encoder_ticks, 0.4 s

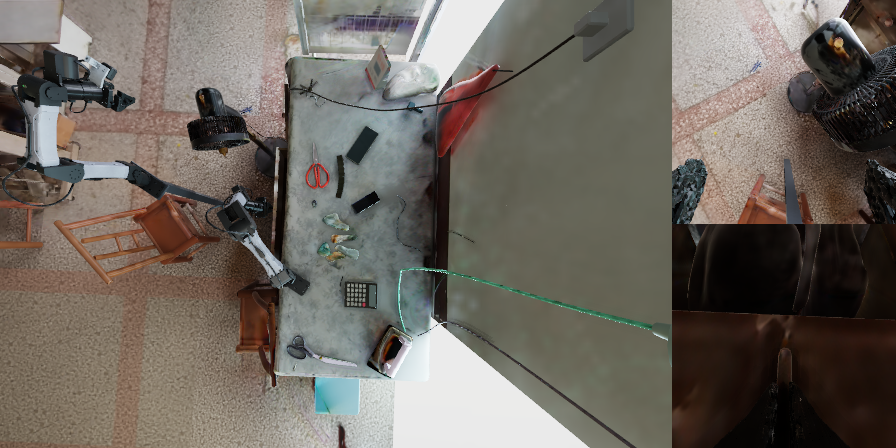R joints 66 154 89 -46 26 -52, 208 -125 85, 28 -48 -83, 85 52 -2, 9. L joints 13 76 98 -84 7 9, 272 445 559, 48 0 -88, 2 -100 2, 94. Camera 265 -482 1540, 4 3 -100, 55 -83 0
2794,3796,3066,1522,2347,1456,9,2192,2913,3167,1091,2122,2156,94

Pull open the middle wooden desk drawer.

2918,3936,3406,1297,2281,1579,0,2192,2913,3167,1091,2122,2156,94
